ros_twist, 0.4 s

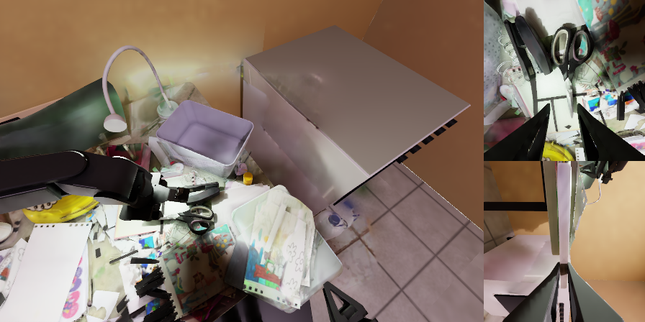R 189 -181 18, 87 50 -4, 3 2 100, 12. L 368 222 85, 3 -11 -99, -100 6 -3, 42. Base. Camera 218 24 564, 50 -1 -86, -1 -100 1

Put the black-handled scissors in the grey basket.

right_twist: {linear: {x: 0.000, y: 0.000, z: 0.000}, angular: {x: 0.00, y: 0.00, z: 0.00}}
right_gripper: {position: 0.000}
left_twist: {linear: {x: -0.005, y: -0.016, z: -0.138}, angular: {x: 0.03, y: 0.05, z: 0.00}}
left_gripper: {position: 0.043}
cmd_vel: {linear: {x: 0.000, y: 0.000}, angular: {z: 0.000}}
